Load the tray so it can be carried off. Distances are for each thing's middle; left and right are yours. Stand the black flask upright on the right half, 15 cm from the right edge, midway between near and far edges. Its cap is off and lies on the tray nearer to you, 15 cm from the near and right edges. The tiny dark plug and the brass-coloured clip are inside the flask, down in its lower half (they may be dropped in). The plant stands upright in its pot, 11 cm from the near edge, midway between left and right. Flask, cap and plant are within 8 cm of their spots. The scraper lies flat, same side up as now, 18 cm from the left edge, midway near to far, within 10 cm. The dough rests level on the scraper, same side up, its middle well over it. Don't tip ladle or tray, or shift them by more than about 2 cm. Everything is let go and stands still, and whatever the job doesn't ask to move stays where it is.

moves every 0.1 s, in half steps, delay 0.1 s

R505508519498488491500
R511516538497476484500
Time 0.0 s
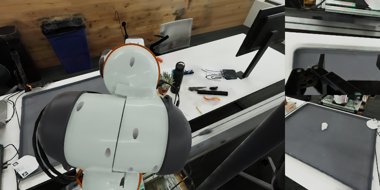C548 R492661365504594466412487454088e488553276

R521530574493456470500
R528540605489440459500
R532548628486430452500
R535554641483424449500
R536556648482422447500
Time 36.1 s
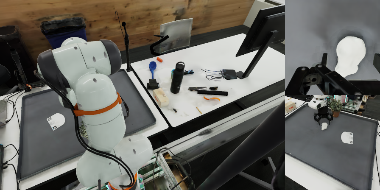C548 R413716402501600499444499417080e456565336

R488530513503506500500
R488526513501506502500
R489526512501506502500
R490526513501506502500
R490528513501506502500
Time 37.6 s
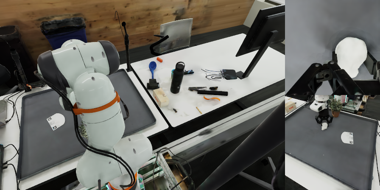C548 R412719401501600500445500417051e454567337

R509504498500502500460
R507476499
R507446499
R475430489499504498490
R445420478
R397430461497510500490
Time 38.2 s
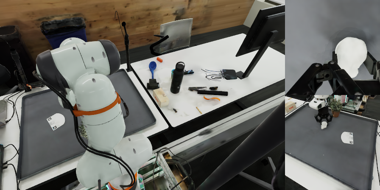C548 R411714402501600501445501416050e455565335

R359446451497518503490
R336466448497522503490
R328480448496524501490
R335494456496526501490
R340508465496526498490
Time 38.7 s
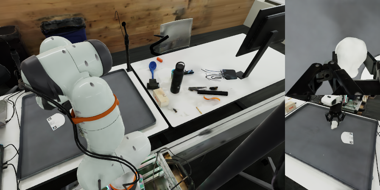C548 R386704392500600501440501420050e450563328

R362522475496522498490
R381534483496518498490
R413550493496514498490
R436562499497510497490
R460562505497508497490
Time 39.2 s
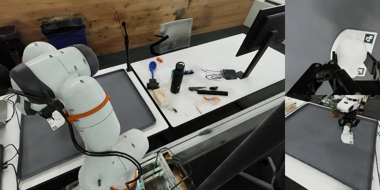C548 R364706386500600500433500425050e441568329

R474560509499508498490
R481548511500506500490
R483540511500506500490
R485530510501506502490
R485524510501506502490
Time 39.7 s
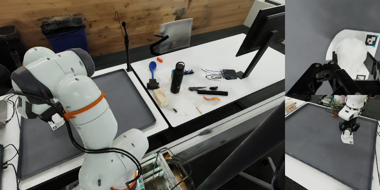C548 R362714385501600499433500426050e436573333

R485520510501506502490
R485518510501506502490
R484516509501506502490
R484516509501506502490
R485514507501506502490
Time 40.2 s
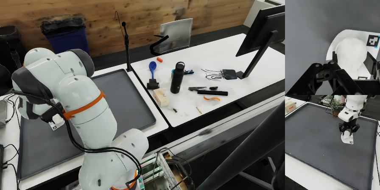C548 R362716386501600499433500426050e435574334

R485512507501506502490
R485512507501506502490
R485512507501506502490
R488512507
R491510505
R495504504
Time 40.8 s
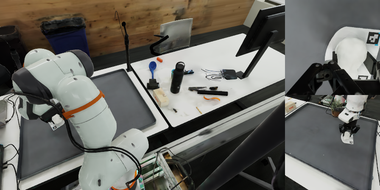C548 R361717386501600499432500427050e434575335

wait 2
R502496499
R503498497
R503498497
R503498497
R503498497
R503498497
R503498497
R503498497
R503498497
R503498497
R503498497
R503498497
R503498497
R503498497
R503498497500500500521
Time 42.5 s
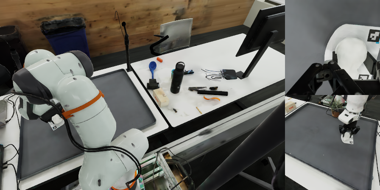C548 R360718387501600500431500428050e434576335

R503498497500500500521
R502496499500500500521
R502498499500500500513
hold
hold
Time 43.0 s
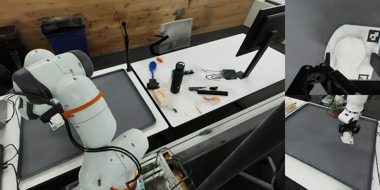C548 R360717387500600500431500428071e434576335

hold
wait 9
R498470501
R498438501
R522410508
R546392511
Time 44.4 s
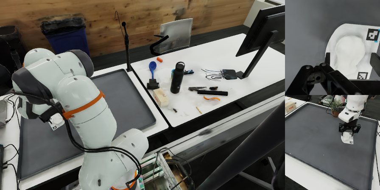C548 R360714387500600500431501428071e436574334

R581398518497506500517
R612412524497510500517
R642426532498528501514
R663434538500542500505
R674438539501550502500
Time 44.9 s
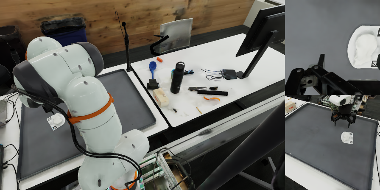C548 R375698394501600502424503435088e446564327

R676438538501554502500
R674440536503552503500
R672442536503550503500
R672444536503548503500
R670446537503548503500
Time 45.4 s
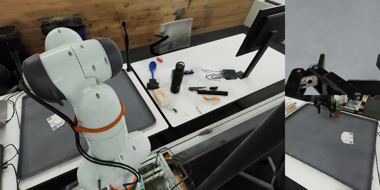C548 R408688405503600505408505461088e460557319

R668446539503546503500
R667446540501546502500
R667446543501546502500
R665446547503546500500
R666448548503544500500
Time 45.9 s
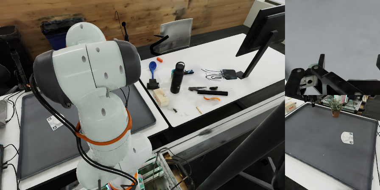C548 R437680414503600507401504487088e470553313

R666448551504544499500
R667448555504544499500
R667446558503544497500
R667446561503544497500
R668446565503544497500
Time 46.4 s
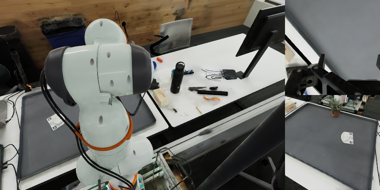C548 R473670424505599509402503519088e476552311

R667448568503546497500
R670454571500546497500
R670458574500546497500
R668460578500546500500
R666462579501546502500
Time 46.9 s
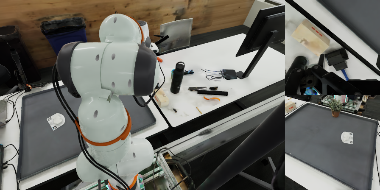C548 R505660433509599511411503546088e480554315

R666462582501546502500
R667464584500550500500
R669464585500554500500
R666468585503556500500
R663472588503558500500
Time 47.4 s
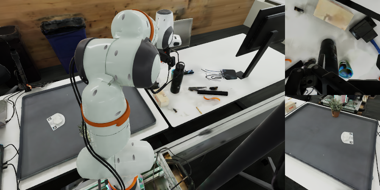C548 R537651443512599511431500572088e482559328

R649480581500542500500
R635486577498524501500
R597510565498510501500
R562530552
R528534539
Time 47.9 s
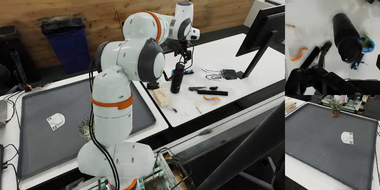C548 R561645452515598510449499586088e488568342

R510526531497494503500
R502514524498494504500
R500506518498494504500
R500504516500494506500
R502506514500494506500
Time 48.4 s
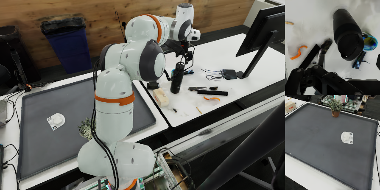C548 R564649455516598509450501586088e489572347

R502508512500496503500
R502508509
R500506506
R498502504
hold
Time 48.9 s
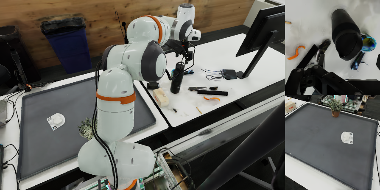C548 R565650456515599509448500586088e490574348

hold
R500498497
R499498496
R497500497
R497500497
R497500497
R497500497
R497500497
R497500497
R497500497
R497500497
R497500497
R497500497
R497500497
R492516499
R486534502
R491550505
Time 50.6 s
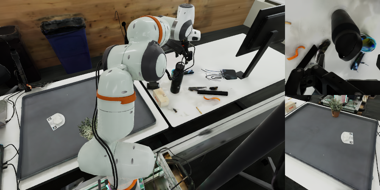C548 R564651456514599508448500585088e490574349

R498558510
R506562513
R513564515
R515560518
R515556518
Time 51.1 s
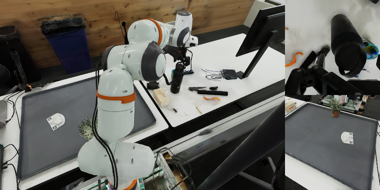C548 R563660456513599508448500585088e490575350

R515540518
R514524517
R513512515
R513506515
R512504514
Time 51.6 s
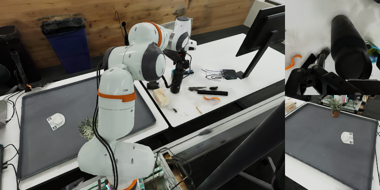C548 R563666456514599507448501586088e490577351

R512506511
R509506508
R508504506
R504500505
R502498506
